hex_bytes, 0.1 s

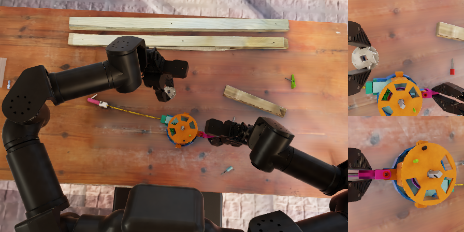R 149 1088 170, -34 94 8, 21 0 98, 16. L -21 997 322, 24 97 -6, -24 0 -97, 42. Camera 1122, 0 97 23, 100 0 0

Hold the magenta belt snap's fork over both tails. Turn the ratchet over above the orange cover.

808801803800800800C19800800800800800800FFF
